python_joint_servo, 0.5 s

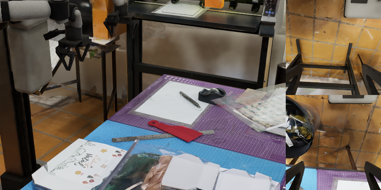R joints -44 86 -28 -137 -1 -51 -90, 343 -185 159, -3 0 -100, 0 100 0, 89. L joints -81 80 -74 -143 6 55 -73, 352 195 146, 1 3 -100, -100 -3 -1, 89. Torso joints 529. Base. Camera 1117 -1478 738, -34 84 -43, 93 37 0
right.servo_j([-0.763, 1.509, -0.497, -2.399, -0.014, -0.898, -1.573])
right.gripper.move(0.089)
left.servo_j([-1.421, 1.394, -1.295, -2.492, 0.112, 0.955, -1.266])
left.gripper.move(0.089)
torso.move(0.529)
base.move(0.000, 0.000, 0.000)

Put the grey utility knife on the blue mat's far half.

base.move(0.024, -0.001, 0.002)
